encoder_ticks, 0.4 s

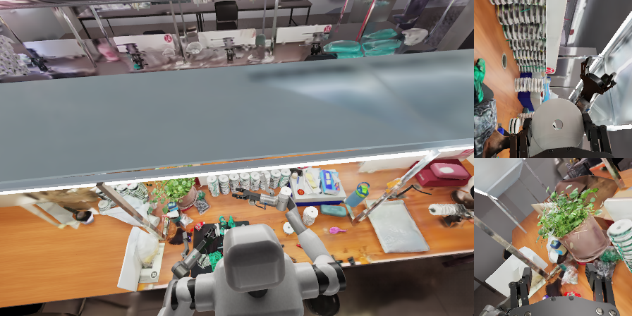R joints 17 22 -24 -93 56 34 36, 467 31 299, 35 94 1, 76 -27 -59, 71. L joints 41 28 -6 -108 -108 39 -23, 314 159 170, 73 -69 0, 8 8 99, 67. Camera -80 50 1267, 63 -4 -77, -9 -100 -3
2239,2302,1780,993,2687,2432,2453,71,2510,2362,1983,814,823,2495,1791,67

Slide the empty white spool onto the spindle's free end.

2239,2302,1780,993,2687,2432,2453,72,2581,2399,1955,791,867,2504,1755,55
